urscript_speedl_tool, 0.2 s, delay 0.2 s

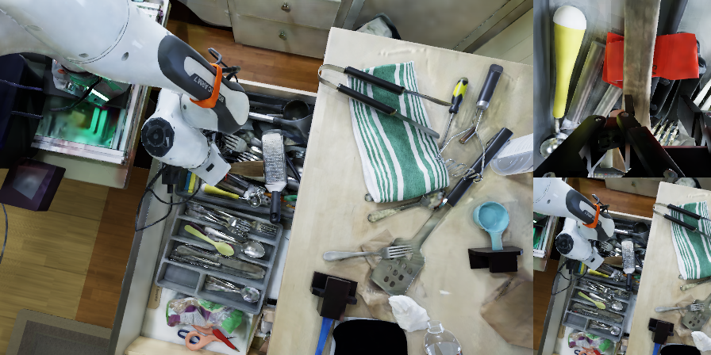R -116 886 141, 24 97 2, 1 -2 100, 45. Camera 750, 0 99 11, 100 0 0

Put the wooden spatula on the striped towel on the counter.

speedl(in_tool([0.000, 0.000, 0.000, 0.00, 0.00, 0.00]), a=5)
rq_move(122)
